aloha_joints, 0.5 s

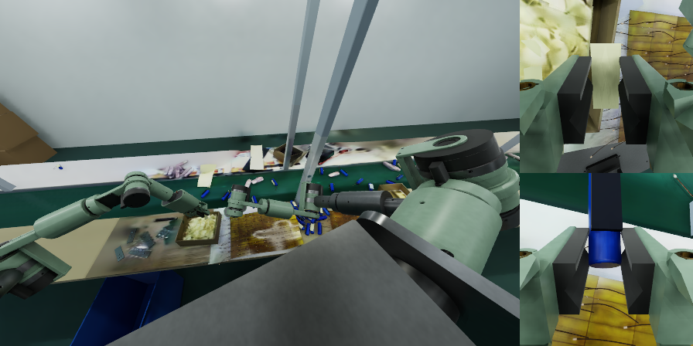R joints 137 -99 -132 -82 -2 99 60, 560 -73 94, 58 -9 -81, -5 -100 7, 18. L joints 30 74 -27 -94 -65 75 -71, 536 84 171, 2 -37 -93, -16 -92 36, 16. Torso joints 688. Base. Head -24 45. Camera 101 -23 811, 65 -28 -71, -40 -92 0
[0.529, 1.284, -0.475, -1.636, -1.137, 1.310, -1.238, 0.21, 2.387, -1.727, -2.304, -1.432, -0.041, 1.734, 1.054, 0.24, 0.688, 0.000, 0.000, 0.000, -0.417, 0.785]

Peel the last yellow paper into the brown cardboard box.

[0.714, 1.218, -0.494, -1.617, -1.057, 1.122, -1.006, 0.18, 2.413, -1.699, -2.107, -1.107, -0.070, 1.438, 1.364, 0.00, 0.688, 0.000, 0.000, 0.002, -0.416, 0.784]
